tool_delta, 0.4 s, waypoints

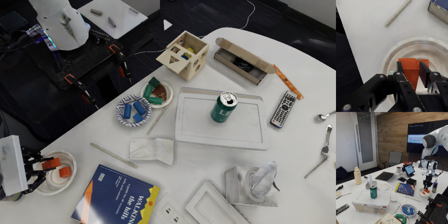R -385 617 117, 30 88 37, 32 27 -91, 29. Camera 728, 1 89 45, 100 -1 0

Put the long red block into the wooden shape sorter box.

R574470498506496479471
